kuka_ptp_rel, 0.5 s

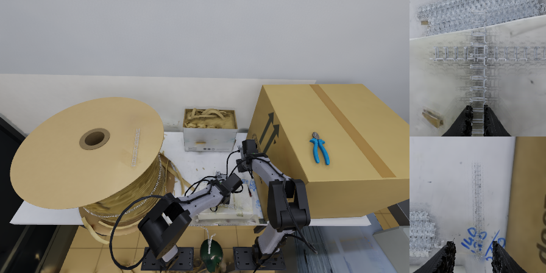R joints 5 101 66 -30 7 -6, 406 -179 146, 42 -9 -90, 12 -98 15, 31. L joints -48 93 55 -37 -17 -37, 252 -23 131, 38 -1 -92, -16 -99 -6, 12. Camera -72 57 959, 64 -2 -76, 0 -100 2

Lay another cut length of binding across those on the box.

R: PTP_REL {A1 -0.45, A2 7.04, A3 -2.04, A4 9.11, A5 -0.12, A6 -0.85}
R: GRIP(29.8)
L: PTP_REL {A1 0.15, A2 -0.32, A3 -0.31, A4 0.06, A5 0.04, A6 0.15}
L: GRIP(0.0)
